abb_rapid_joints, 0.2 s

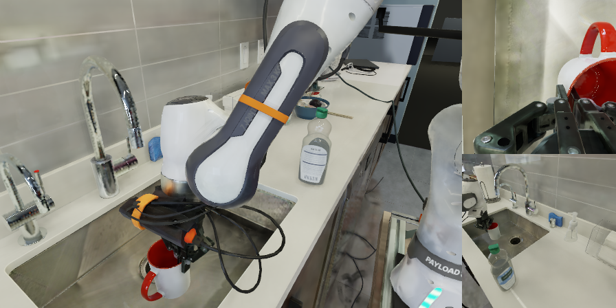R joints 22 13 4 -138 11 154 109, 455 243 -3, 1 12 -99, 100 -3 1, 7. Camera 172 549 477, 43 -77 -48, -87 -49 0
MoveAbsJ [22.3,12.8,4.4,-138.0,11.3,154.5,108.6], vmax, fine, tool0;
g_MoveTo 6.7;

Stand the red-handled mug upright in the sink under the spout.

MoveAbsJ [22.7,23.6,4.3,-129.1,12.6,156.5,110.8], vmax, fine, tool0;
g_MoveTo 0.4;
